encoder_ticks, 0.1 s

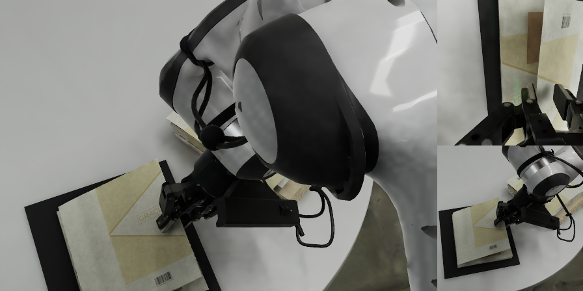R joints 10 44 2 -117 69 142 -60, 500 200 63, -9 58 -81, -14 80 59, 27. Camera 1 217 1032, 54 -9 -84, -17 -98 0
2159,2554,2072,718,2831,3667,1363,27

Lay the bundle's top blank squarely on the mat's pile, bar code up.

2151,2580,2067,742,2825,3663,1352,27
